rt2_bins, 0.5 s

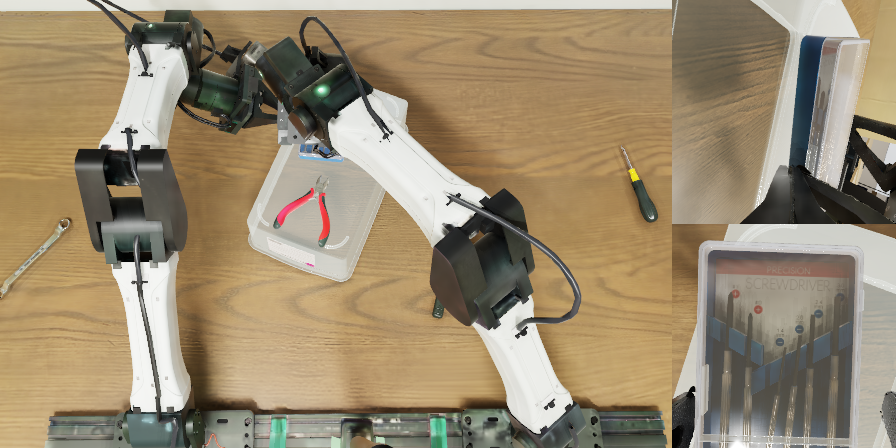R 454 42 120, 43 -5 -90, -6 -100 2, 91. L 474 109 119, -3 -86 -50, 0 -50 86, 0. Camera 26 35 898, 32 -1 -95, -1 -100 0

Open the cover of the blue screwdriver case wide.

0 127 130 128 127 127 129 5 128 128 128 128 128 128 255
